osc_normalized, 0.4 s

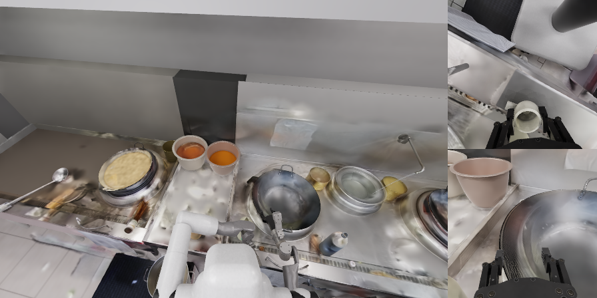R 468 -222 251, 95 19 -23, 21 -98 6, 55. L 270 -107 102, -14 -12 -98, -41 91 -5, 35. Camera -52 33 1324, 70 2 -71, 3 -100 0

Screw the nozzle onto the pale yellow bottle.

[0.001, -0.049, 0.109, -0.164, -0.124, 0.175, -0.44, 0.049, -0.011, 0.280, -0.254, -0.098, -0.111, 1.00]
